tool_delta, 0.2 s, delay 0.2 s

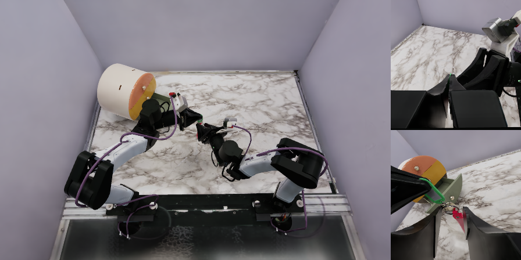R 35 767 465, -34 -9 94, 81 48 34, 38. L 13 703 468, 95 1 31, 31 -2 -95, 2. Camera 954, 0 87 50, 100 0 0

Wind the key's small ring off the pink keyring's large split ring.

R499496504498501500493 L500500500500500500498
